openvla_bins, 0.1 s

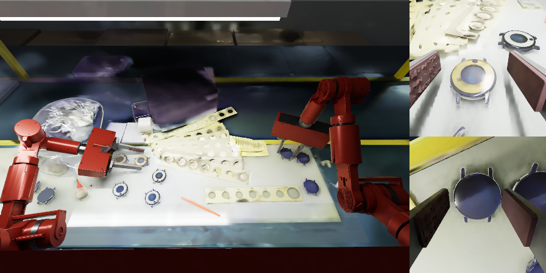R 307 56 727, 3 57 82, 93 28 -23, 53. L -233 79 696, 90 21 38, 8 77 -63, 66. Base. Head 0 50. Camera 617, 0 -64 -77

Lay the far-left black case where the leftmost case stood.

128 128 128 128 128 128 142 128 127 127 128 128 128 176 128 128 128 128 128
